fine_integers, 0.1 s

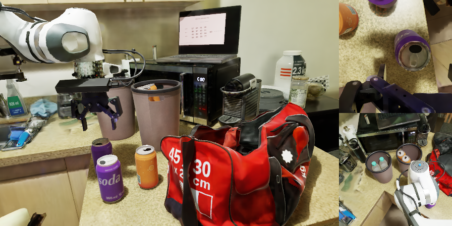R 369 150 161, -1 0 -100, -71 70 0, 89. Camera 95 -487 438, 63 70 -33, 73 -68 -5
36917,15007,16055,12103,-28935,-30,8860

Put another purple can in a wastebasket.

36300,14951,15323,12042,-29006,59,8860
